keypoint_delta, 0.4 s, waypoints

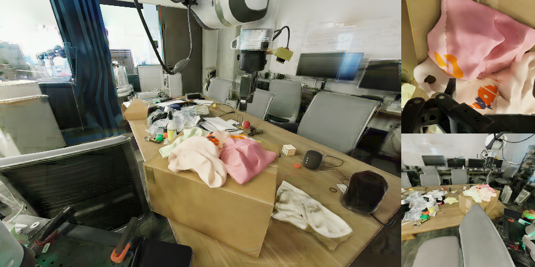R 150 167 528, -1 100 0, -43 -1 -91, 89. Camera 632, 0 45 89, 100 0 0

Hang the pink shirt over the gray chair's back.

R505675494504500499499501501
